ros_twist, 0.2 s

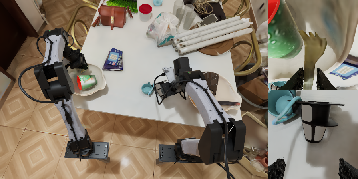R 293 -167 129, 29 15 -94, 42 -91 -1, 65. L 424 287 121, 8 -38 -92, 97 23 -1, 19. Camera -91 6 858, 46 0 -89, 4 -100 1

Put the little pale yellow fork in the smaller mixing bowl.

right_twist: {linear: {x: 0.000, y: 0.000, z: 0.000}, angular: {x: 0.00, y: 0.00, z: 0.00}}
right_gripper: {position: 0.066}
left_twist: {linear: {x: -0.002, y: 0.000, z: 0.001}, angular: {x: 0.01, y: 0.00, z: 0.00}}
left_gripper: {position: 0.013}
